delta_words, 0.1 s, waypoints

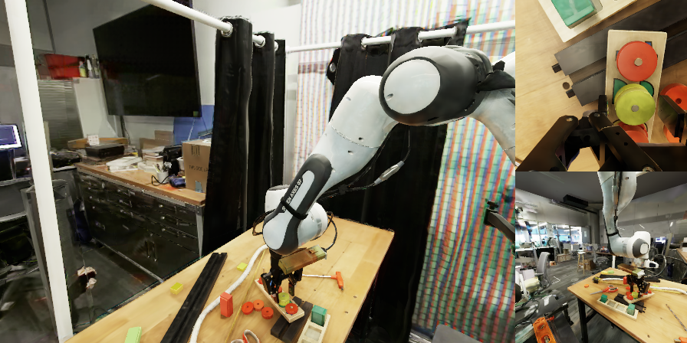R 76 559 640, 6 100 -6, -86 2 -50, 48. Camera 606, 0 25 97, 100 1 0

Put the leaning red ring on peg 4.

R up 2 tipaway 0 open 1
